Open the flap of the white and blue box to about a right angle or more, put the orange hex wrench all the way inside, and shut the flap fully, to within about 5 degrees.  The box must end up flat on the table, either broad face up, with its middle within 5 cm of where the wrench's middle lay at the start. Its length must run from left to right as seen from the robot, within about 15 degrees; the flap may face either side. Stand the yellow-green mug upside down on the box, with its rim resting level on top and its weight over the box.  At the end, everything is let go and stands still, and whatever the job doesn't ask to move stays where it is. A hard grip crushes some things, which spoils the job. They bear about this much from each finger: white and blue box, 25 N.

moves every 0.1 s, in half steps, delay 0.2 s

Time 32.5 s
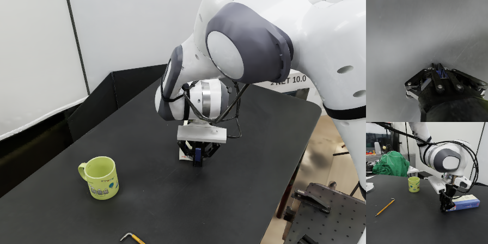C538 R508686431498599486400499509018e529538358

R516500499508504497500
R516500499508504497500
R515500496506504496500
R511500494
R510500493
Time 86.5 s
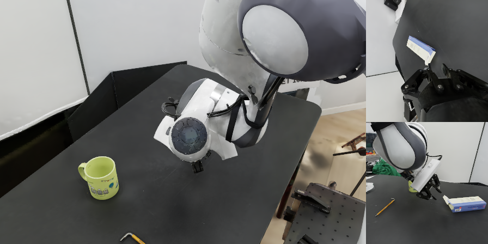C538 R503663422505575566531562428040e534521333

R493494415482446481500
R493494415482446483500
R493492415483446483500
R493492415485446484500
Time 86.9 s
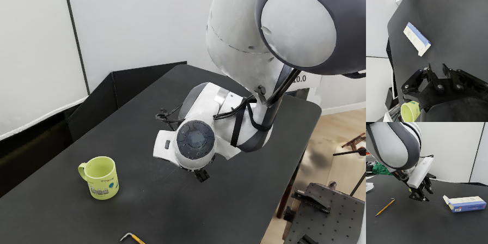C538 R501664411499580560559550436040e537518331

R493492415485446484500
R493492415487444485500
R492492417490444484500
R492494417489444486500
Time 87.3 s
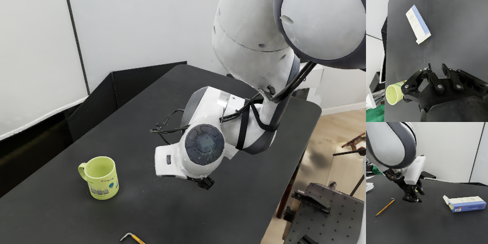C538 R499665402493583556576541449040e540516330

R492494414491444487500
R492494414491444487500
R492494414493442488500
R489494415493442488500
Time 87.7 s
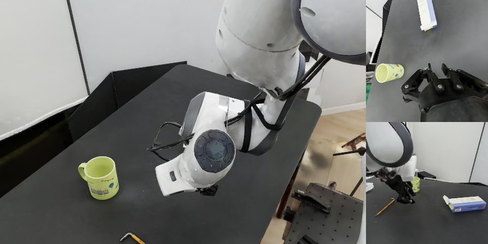C538 R498665392487585551590532471040e542515328

R491492416494442489500
R491492416497442488500
R492492417497442488500
R493492415499442488500
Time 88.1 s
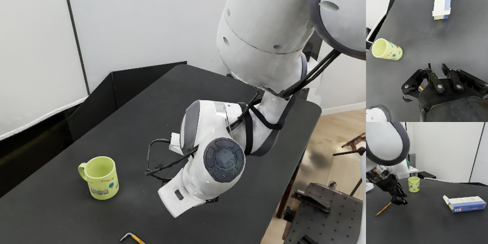C538 R495666382480586546597523498040e544514327

R494492418499444488500
R494492418501444489500
R493492420501442489500
R495492420502442490500
